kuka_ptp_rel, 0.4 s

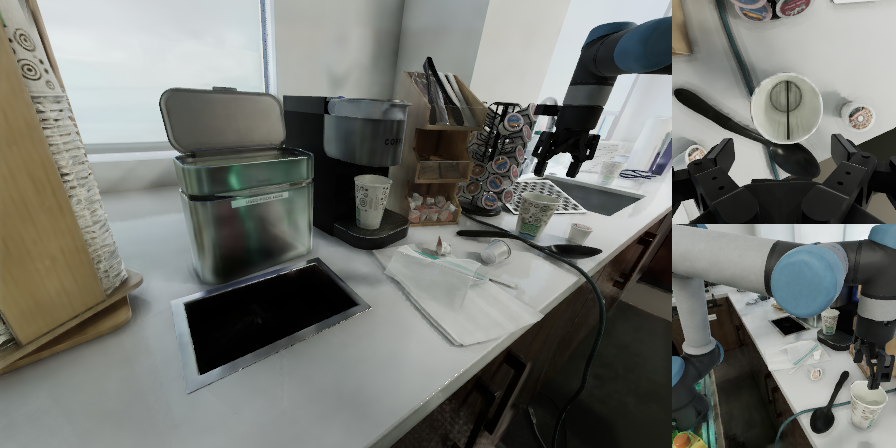R joints -228 -76 88 -101 -90 339, 490 -342 182, -1 1 -100, -45 -89 -1, 85. Camera 264 484 324, 73 -53 -42, -57 -82 5

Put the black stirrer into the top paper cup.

PTP_REL {A1 0.03, A2 -0.11, A3 0.11, A4 -0.07, A5 0.13, A6 -0.19}
GRIP(84.9)
